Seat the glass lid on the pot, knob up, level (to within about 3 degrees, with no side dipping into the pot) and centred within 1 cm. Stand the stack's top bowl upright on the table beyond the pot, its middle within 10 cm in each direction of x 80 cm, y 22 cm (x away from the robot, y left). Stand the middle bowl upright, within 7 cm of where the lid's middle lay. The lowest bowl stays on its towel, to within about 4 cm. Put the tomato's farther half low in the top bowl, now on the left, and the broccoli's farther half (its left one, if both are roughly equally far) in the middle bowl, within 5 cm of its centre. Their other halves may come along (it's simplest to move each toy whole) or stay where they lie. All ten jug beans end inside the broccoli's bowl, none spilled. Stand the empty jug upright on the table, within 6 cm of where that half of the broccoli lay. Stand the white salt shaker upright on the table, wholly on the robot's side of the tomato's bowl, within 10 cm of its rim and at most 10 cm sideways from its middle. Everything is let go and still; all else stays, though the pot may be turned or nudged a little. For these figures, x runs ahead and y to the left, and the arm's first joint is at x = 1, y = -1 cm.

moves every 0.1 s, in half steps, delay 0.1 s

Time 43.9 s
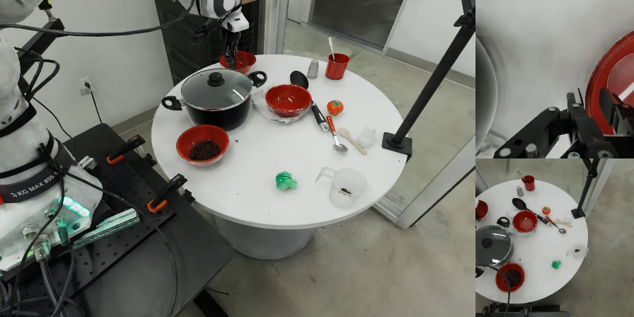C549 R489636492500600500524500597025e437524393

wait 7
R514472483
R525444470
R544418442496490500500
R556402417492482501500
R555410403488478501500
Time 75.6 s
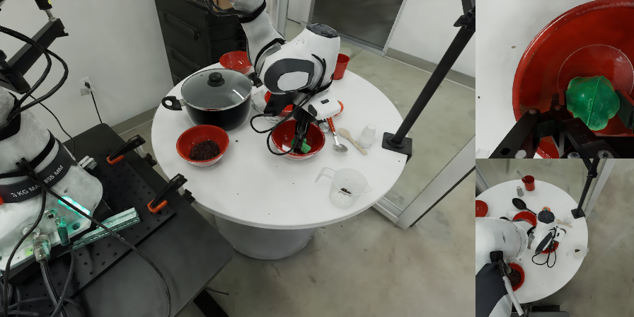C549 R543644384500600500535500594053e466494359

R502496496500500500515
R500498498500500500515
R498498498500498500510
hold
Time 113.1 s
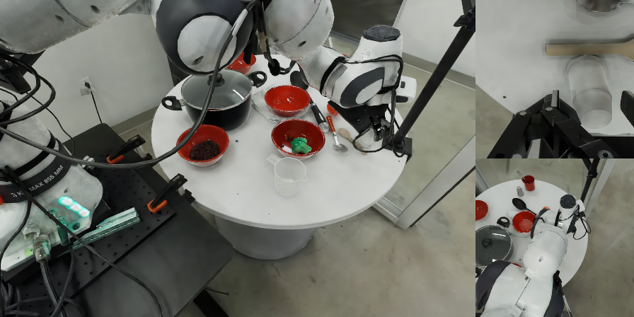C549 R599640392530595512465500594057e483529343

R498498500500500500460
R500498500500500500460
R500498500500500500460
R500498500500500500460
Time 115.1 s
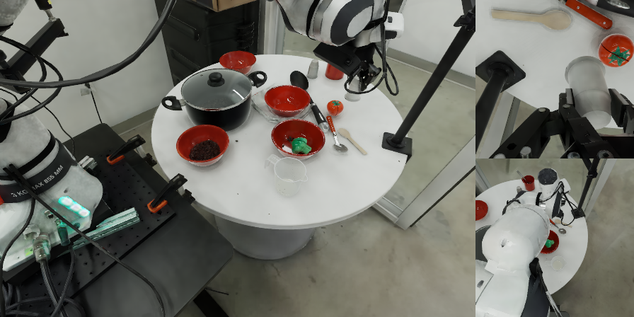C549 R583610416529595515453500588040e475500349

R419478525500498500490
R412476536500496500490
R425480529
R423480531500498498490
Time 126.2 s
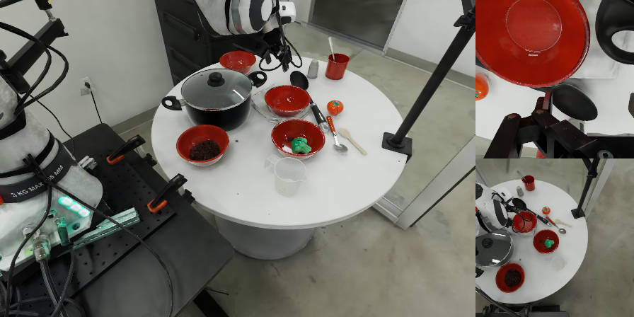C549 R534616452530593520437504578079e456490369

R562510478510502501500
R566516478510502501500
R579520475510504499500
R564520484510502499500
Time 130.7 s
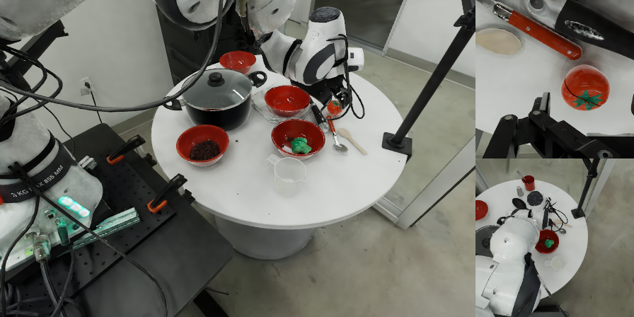C549 R580638429535591522447499585083e476523357

R517530514
R515524513
R513522513
R511520513
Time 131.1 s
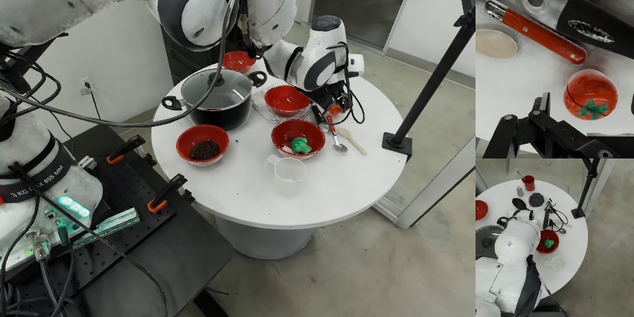C549 R582642430535591522447499585083e477530357

R509520513
R507518513
R505512511
R503508508
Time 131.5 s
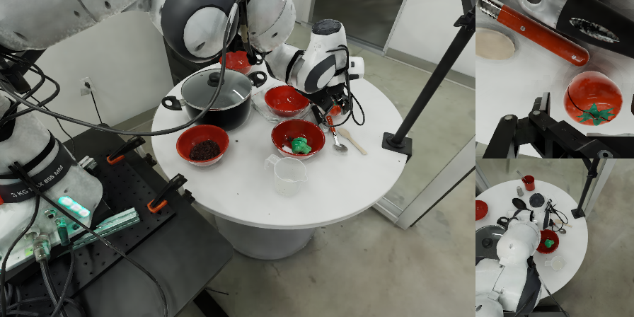C549 R583644430535591522447499585083e476533358

R501504508
R501502506
R499502506
R499502506
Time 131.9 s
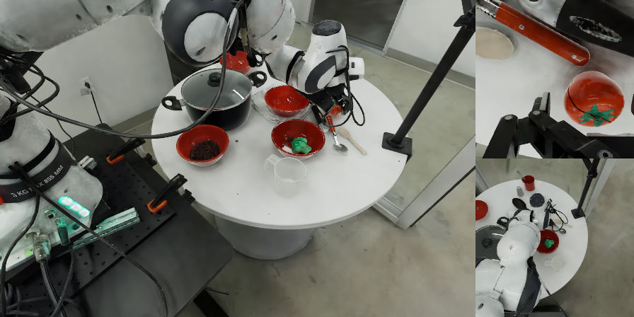C549 R583645431535591522447500585083e476535358

R500502504
hold
hold
R502502496
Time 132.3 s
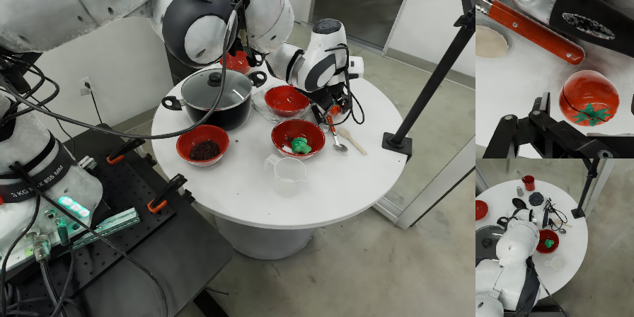C549 R583645432534591522447500585083e476536358

R502500496
hold
hold
hold
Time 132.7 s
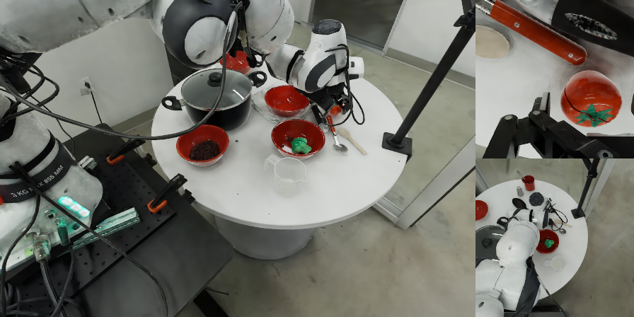C549 R584645431535591522447500585083e476536358

hold
hold
R498500500500500500460
R498500500500500500460
R498500500500500500460
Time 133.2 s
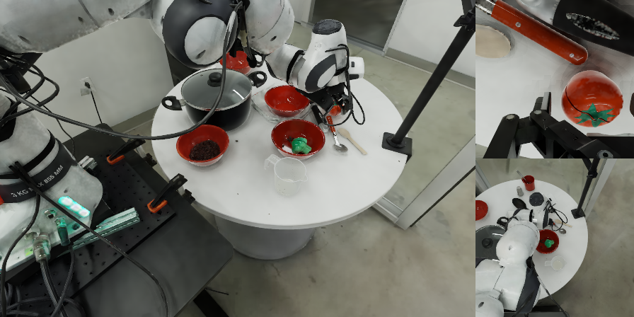C549 R584645431535591521447500585072e476536358

R498500500500500500460
R498500500500500500460
R498500498500500500460
R498500498500500500460
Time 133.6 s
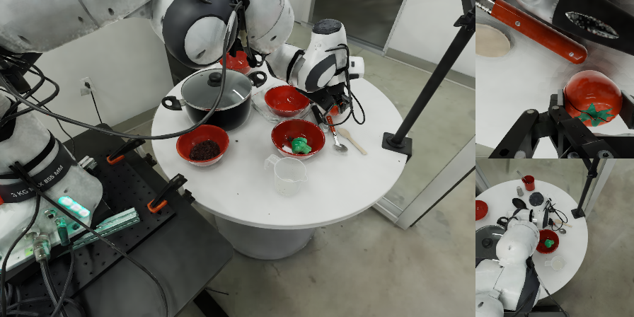C549 R584645431535591522447500585056e476536358

R498500498500500500460
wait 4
R494466503
R489432509
R465402533500496500490
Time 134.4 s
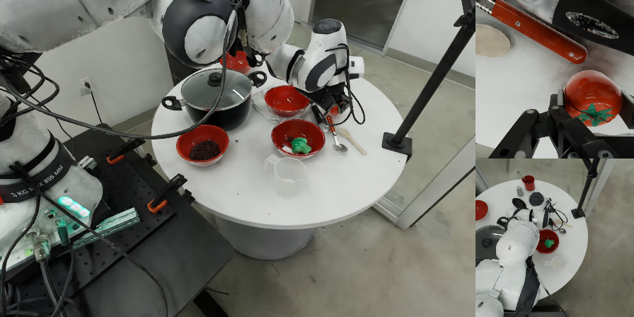C549 R584643432535591522447500585056e475533359

R441382553500492500490
R424398561500492502490
R414420560500494502490
R413442552500496502490
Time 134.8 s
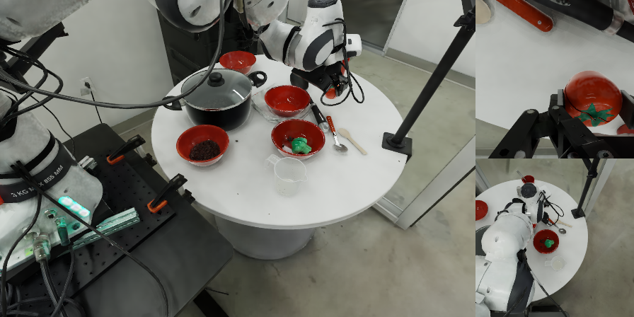C549 R576629442534591524442500582056e473521362

R437464528
R439472528500498500490
R439472534
R431470546502498500490
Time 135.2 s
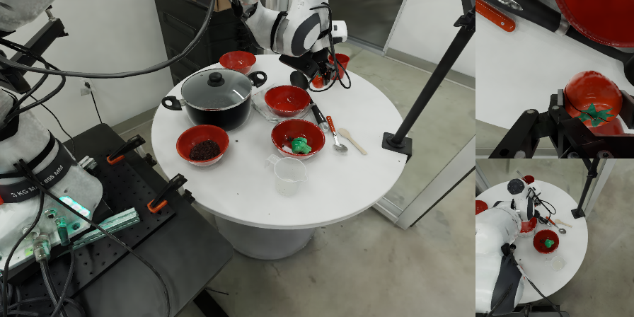C549 R566625449532591524440500580056e469513365

R444472539
R442474543502498500490
R440474545502498498490
R433476552502496498490
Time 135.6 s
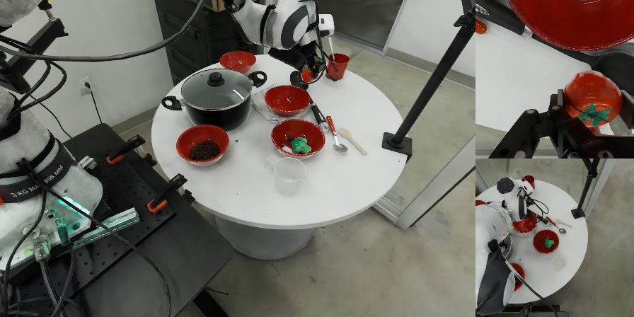C549 R559623456531592525438500578056e466510368

R446478541
R444480543500498498490
R441480547500498498490
R433482554500496498490
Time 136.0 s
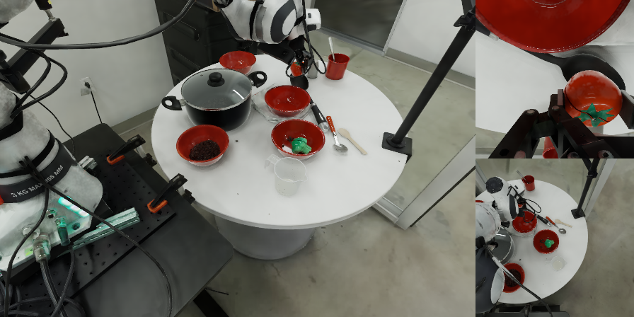C549 R550622463531592526436500576056e463508372

R446484541
R444486543502498498490
R442488545502498498490
R435488552502496498490
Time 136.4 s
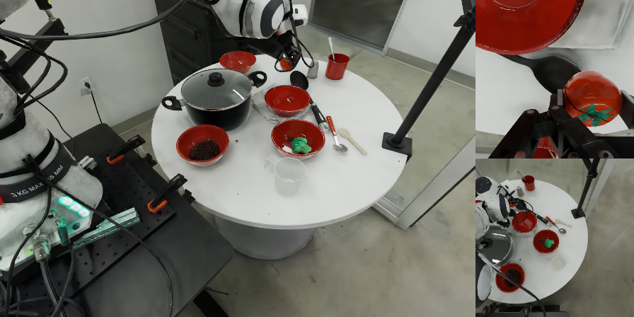C549 R541621471530592527433500575056e459507375

R448488541
R446490545502496496490
R443492547
R436494556500496496490
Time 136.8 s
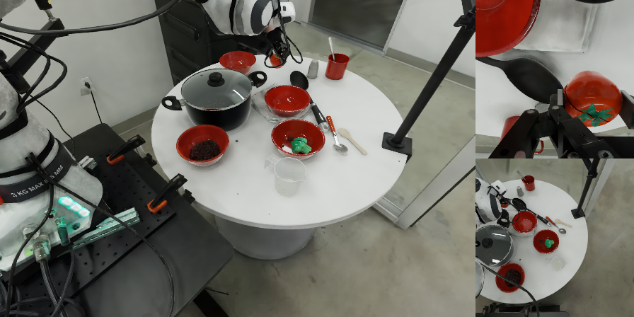C549 R532622478529591528431500573056e455507379

R450494543
R447498547500496498490
R449502551502496498490
R442508559502496498490
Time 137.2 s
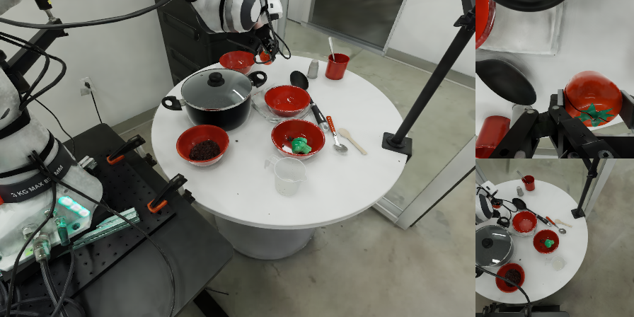C549 R523622485528591529429500570056e451507382

R457508548
R457514554500498496490
R456520560500498496490
R449526568500496496490
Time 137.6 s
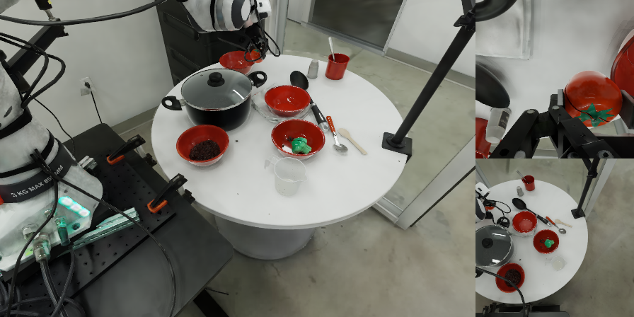C549 R514623491527591530427499568056e447508385

R463522557
R463528557500498496490
R462534559500498496490
R458542566500496496490
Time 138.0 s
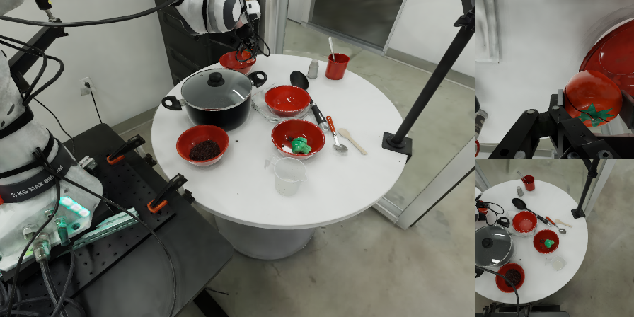C549 R506626498526591531425499566056e444513388

R469534555
R475540552
R484542545500500496490
R486542541502500496490
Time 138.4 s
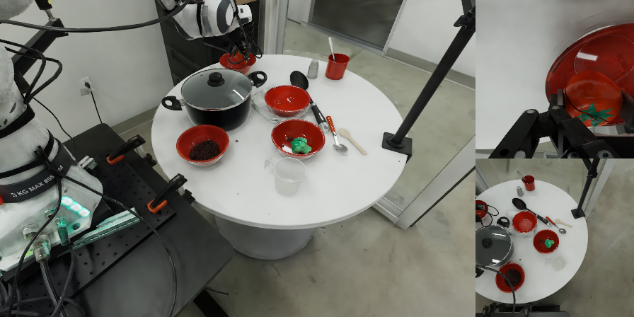C549 R498633505526591532423499564056e441520391

R488540539
R493534535502500496490
R497528530
R502524526
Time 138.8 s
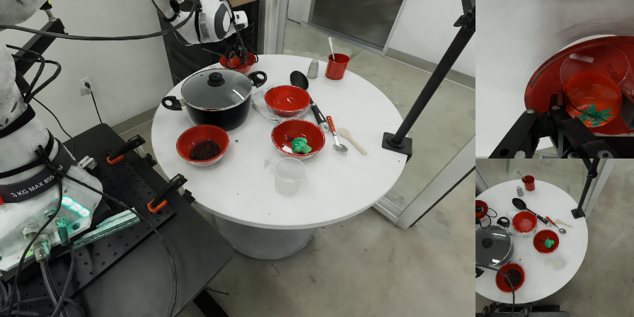C549 R495638508525591533422499562056e440526392

R504520522
R504520520
R504520520
R504520520
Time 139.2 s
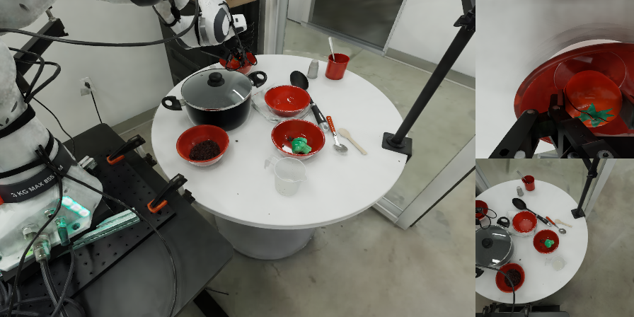C549 R495641509525591533422500562056e439530393

R504516518
R504510516
R507506515
R509502513
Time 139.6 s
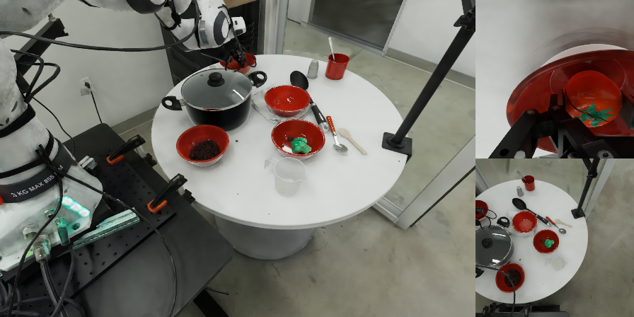C549 R494642510525591533421500562056e439532393

R509500511
R509500511
R507500511
R505500509
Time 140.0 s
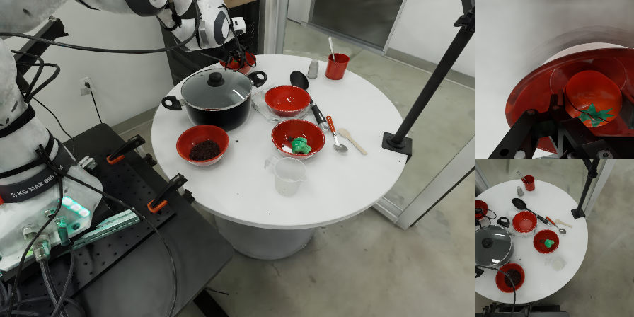C549 R495643510527591532422500563056e439534393

R503500506
R502498504
hold
R500498500500498500518
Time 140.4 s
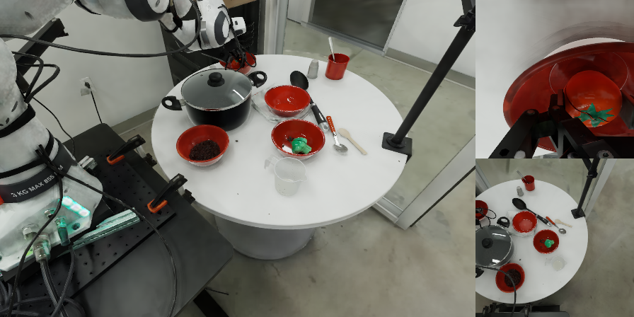C549 R495643511527590533423500563056e439535393

R498498498500498502518
R498500498500498502518
R498500498500500502513
hold
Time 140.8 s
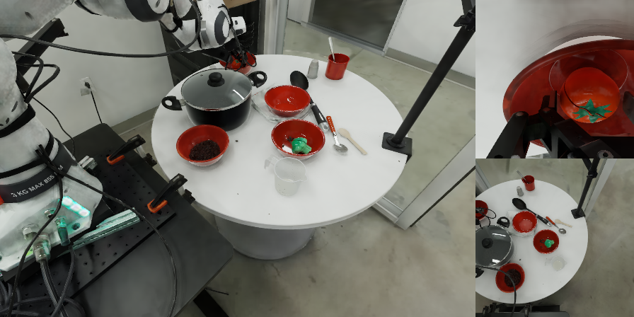C549 R495643511527590533423500563074e439536393

hold
hold
hold
hold
hold
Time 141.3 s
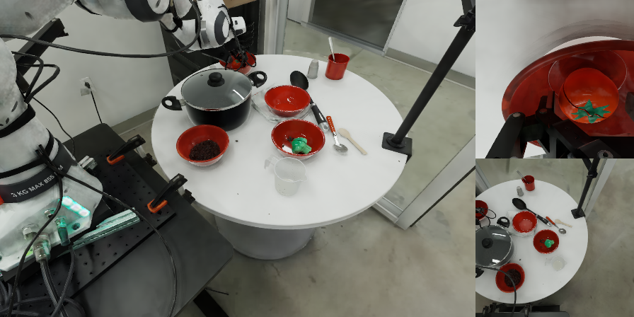C549 R495643511527591533423500564074e439535393

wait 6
R491474489
R484448478
R473416465
R466390453
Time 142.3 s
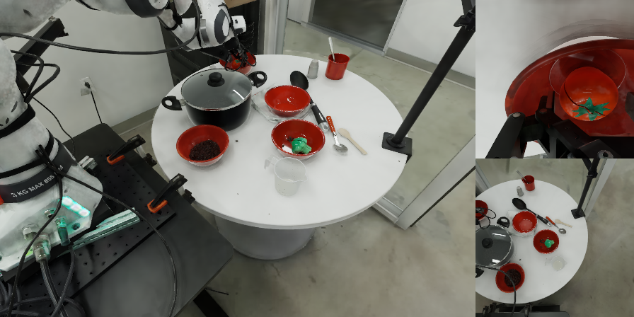C549 R495639511526591533423499563074e439529393

R460378436
R457376422
R459378406
R459384398
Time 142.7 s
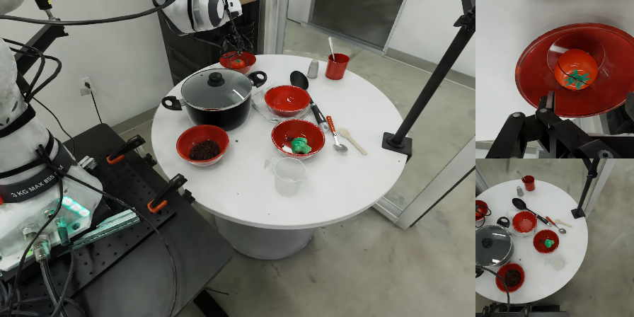C549 R490622506525591534421499561074e437509391

R468418415
R478450434
R488476455
R497492472
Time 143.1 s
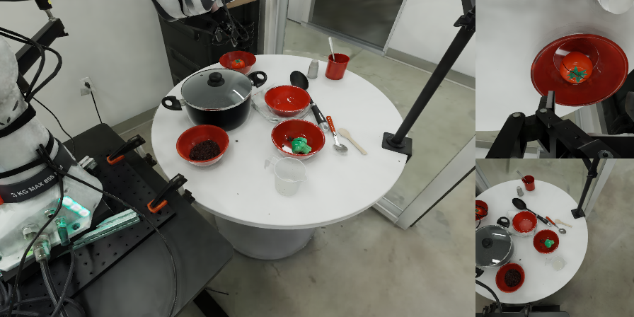C549 R486612497525592532421500561074e434494386

R501498484502504496500
R503496490504504496500
R503494494504504496500
R500492496
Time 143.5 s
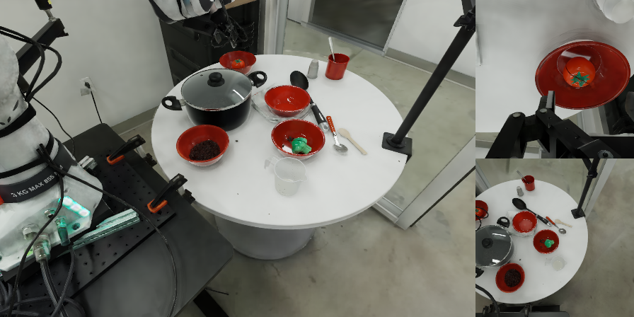C549 R486613495526591533422500562074e433492386

R500494498
R500496500
hold
hold
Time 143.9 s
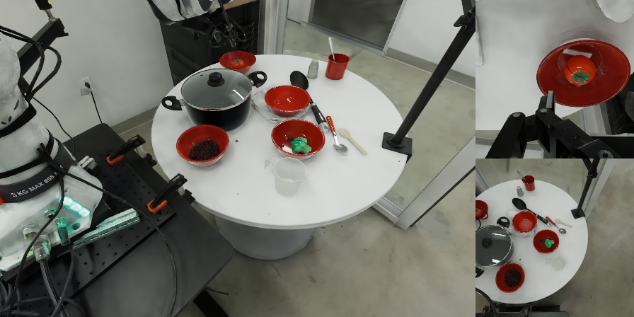C549 R486611495527590533422500563074e433492386

hold
hold
hold
hold
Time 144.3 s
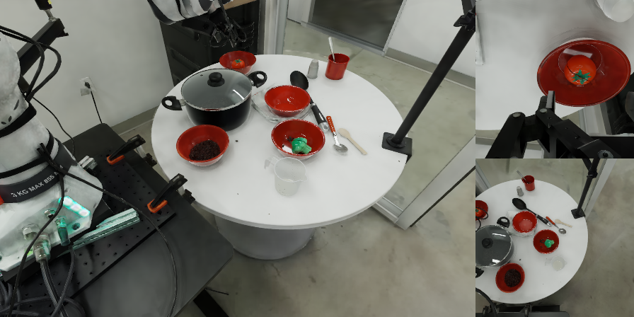C549 R486611495527590533422500563074e433491385

hold
hold
hold
hold
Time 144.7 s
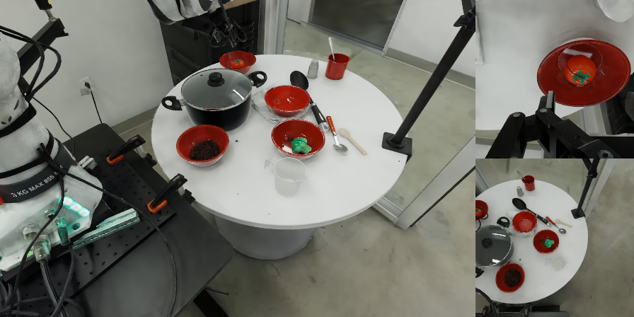C549 R486611495527590533422500563074e433491385

hold
hold
hold
hold
